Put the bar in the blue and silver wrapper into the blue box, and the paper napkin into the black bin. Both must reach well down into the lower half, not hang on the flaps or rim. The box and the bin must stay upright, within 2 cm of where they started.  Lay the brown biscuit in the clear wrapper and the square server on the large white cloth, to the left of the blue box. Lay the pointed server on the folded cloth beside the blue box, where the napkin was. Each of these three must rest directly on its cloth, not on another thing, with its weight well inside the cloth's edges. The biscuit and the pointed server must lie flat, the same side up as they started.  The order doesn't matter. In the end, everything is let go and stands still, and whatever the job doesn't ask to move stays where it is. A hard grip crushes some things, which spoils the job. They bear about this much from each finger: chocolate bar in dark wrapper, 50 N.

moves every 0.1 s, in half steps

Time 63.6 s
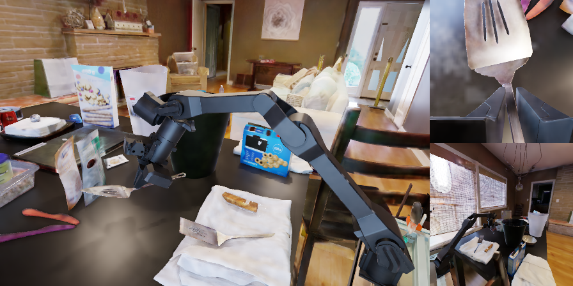C524 R457583378445582484464494593007

R554402529511522509494
R559408535509522508494
R565414540507522511494
R568418543507522511494
R571420550507522511494
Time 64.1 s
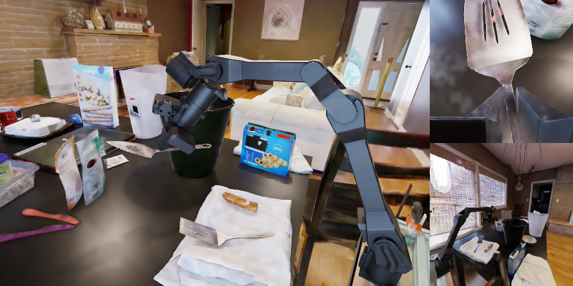C524 R472561386437578501483484597007

R572426551505522509494
R572428554504522511494
R573430556504522514494
R574432558504522514494
R576434559503520515494
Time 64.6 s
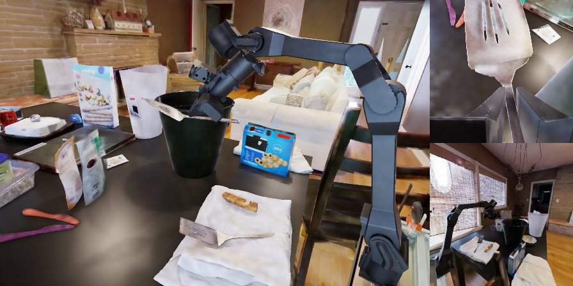C524 R490543400430570517503479598007

R575434561503520515494
R575438561503518515494
R573436559503518515494
R575434561505518517494
R545462537502510510494
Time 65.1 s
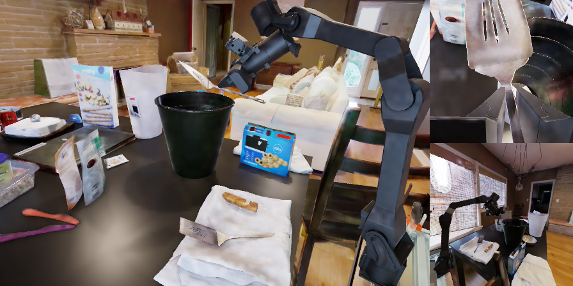C524 R508527414425559531522478595007

R515488510
R497504497
hold
hold
R504506524500506500494
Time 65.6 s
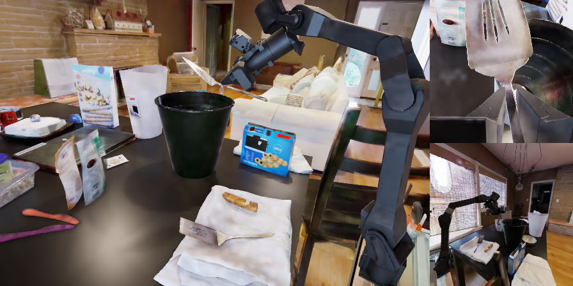C524 R508526415425558531522479595007

R516516585497520503494
R544532667498540509494
R584554733498556512494
R631574766499566514494
R679588769499568517494
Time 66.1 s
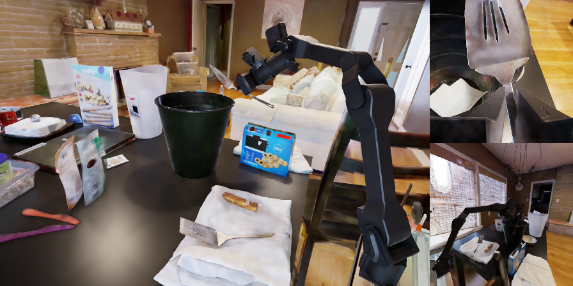C524 R523537457437554555555482581007

R620556657501542511494
R635558633502540510494
R664572641503544513494
R694578639503548513494
R639562582501534508494
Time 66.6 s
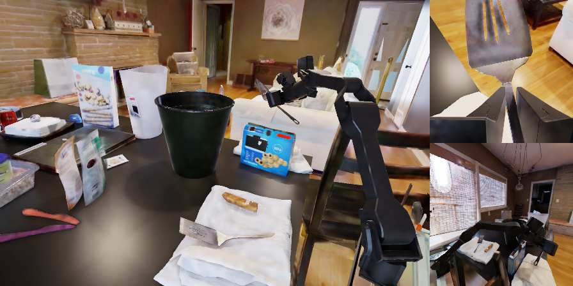C524 R567559499463549579588491547007

R543520527502510504494
R502498504
R496498499
hold
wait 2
R504560501485504496494
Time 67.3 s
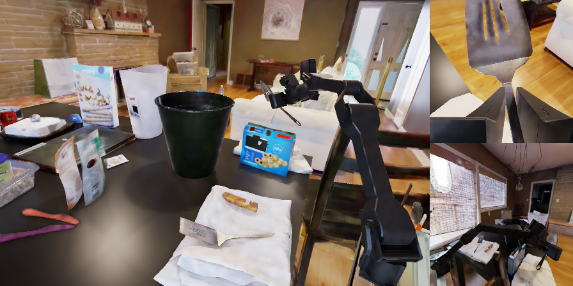C524 R569560500463547580588491546007

R511688493454512491494
R520790470429516486494
R514706470449512490494
R508626471467508494494
R502544488487502497494
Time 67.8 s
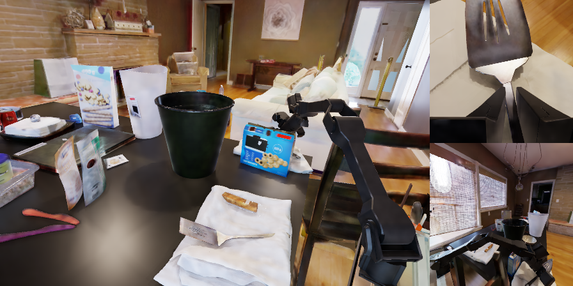C524 R571603496475577558592500540007

R501516496
R503508497
R500496500
hold
hold
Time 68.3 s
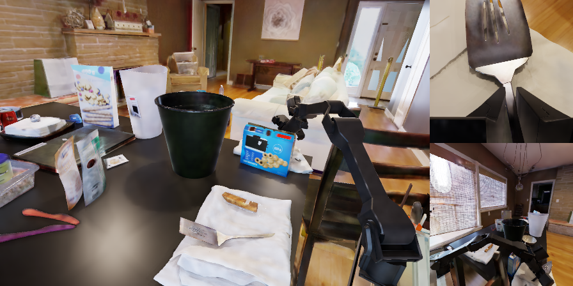C524 R572605495475578557592501539007

hold
R500504500
R502506501
R499508502
R499508502
R498510499
R498512499
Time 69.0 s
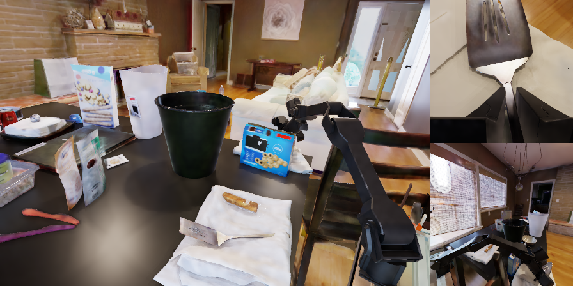C524 R572607495475578557592501539007

R498512499
R499508502
R500510500
R500510500
R498514499
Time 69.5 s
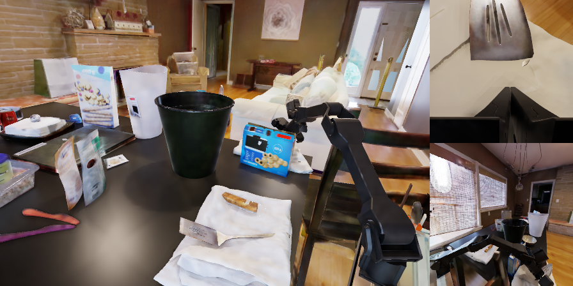C524 R571608495475578557592501540000

R498512499
R500500500
R500500500
R498504499
R498506499
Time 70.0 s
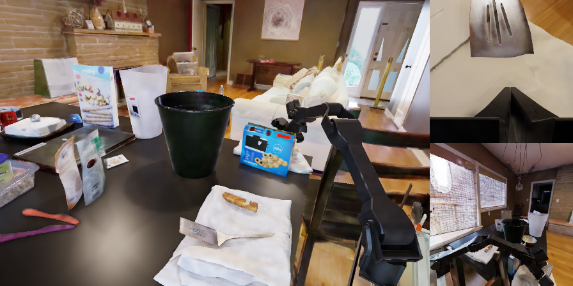C524 R571608495475578557592501540000

R501500498
R498498499
R498498499500500500530
R498500499500500500530
R500502500500500500524
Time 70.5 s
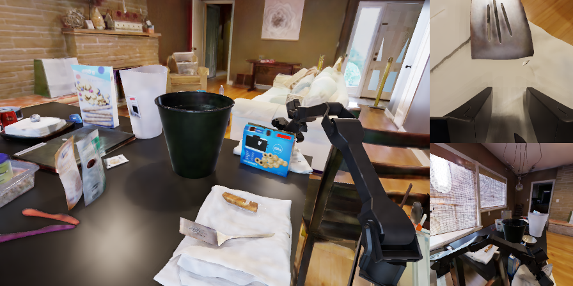C524 R571608495475578557592501540030

hold
hold
hold
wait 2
R497482497
R500460497
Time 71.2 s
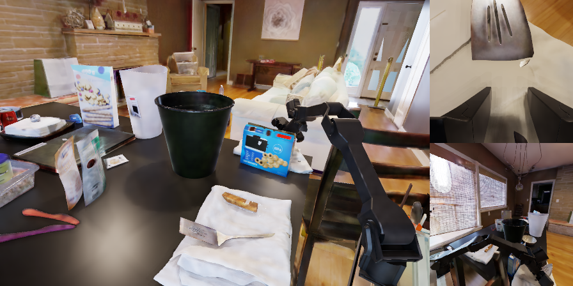C524 R571606495475578557592501540030

R503434497504502501510
R507418498507502503510
R507408498512504504520
R508404496513504506514
R508404493513504506523
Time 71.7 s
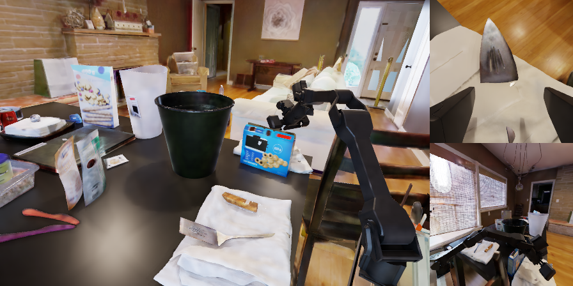C524 R573585495474572564593500538060

R508402496513504506513
R504442498507502503508
R501478498
hold
hold
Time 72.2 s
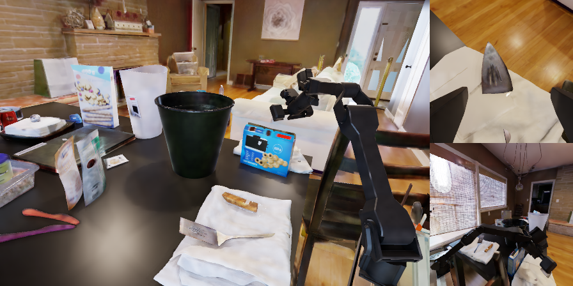C524 R574576494474569567593500536069

hold
hold
hold
hold
hold
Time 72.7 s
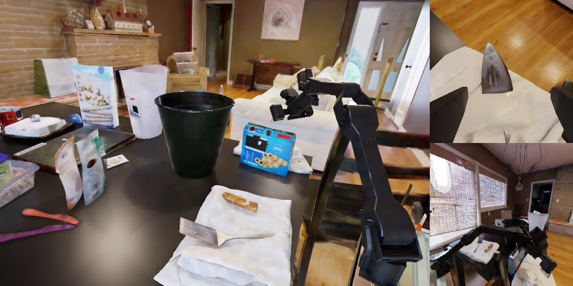C524 R574576494474569567593500536069

hold
hold
hold
hold
hold
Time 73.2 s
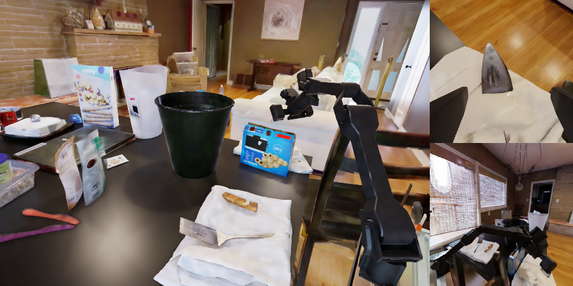C524 R574576494474569567593500536069

hold
hold
hold
hold
hold
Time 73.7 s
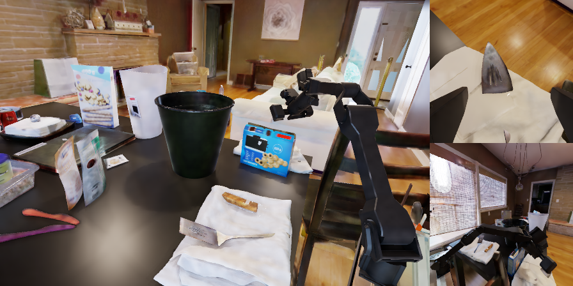C524 R574576494474569567593500536069

done
